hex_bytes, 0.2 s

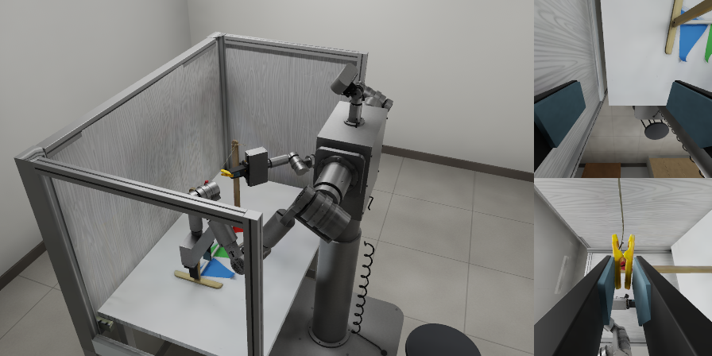R -139 1063 1586, -89 0 -45, 0 100 -1, 16. L -225 1147 1149, 0 100 0, 37 0 93, 82. Camera 1484, 0 56 83, 100 0 0

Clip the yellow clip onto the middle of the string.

8457FD828800800800E14800800800800800800000
